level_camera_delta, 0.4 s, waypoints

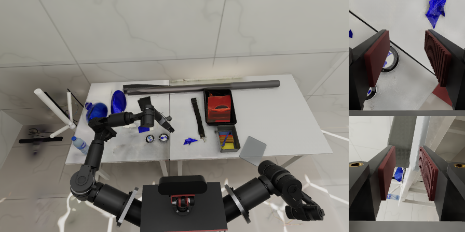R 586 1269 410, -72 -3 69, 9 99 13, 27. L -55 1078 614, 27 94 21, 61 0 -79, 39. Camera 1289, -2 83 55, 100 3 0

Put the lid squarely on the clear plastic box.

R511516497486527512502 L501503500500500500501
